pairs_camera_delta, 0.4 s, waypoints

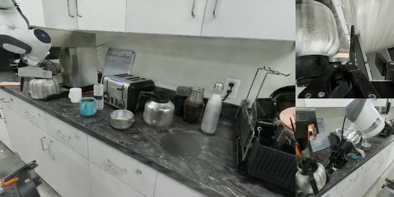R -697 -131 814, -72 41 56, -60 4 -80, 40. Camera 396, 9 -94 -34

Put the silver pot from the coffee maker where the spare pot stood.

position x=-9 y=-11 z=+4 rotation rx=-0.6 ry=-0.4 rz=+2.3 grip=-1
